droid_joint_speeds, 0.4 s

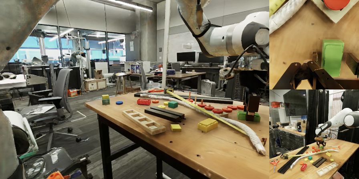R joints -13 43 -3 -80 2 124 54, 708 -194 13, 0 -1 -100, 94 35 0, 53. Camera 64 -313 227, 64 74 -20, 76 -65 -3

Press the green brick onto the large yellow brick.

[0.00, 0.00, 0.00, 0.00, 0.00, 0.00, 0.00, 0.36]
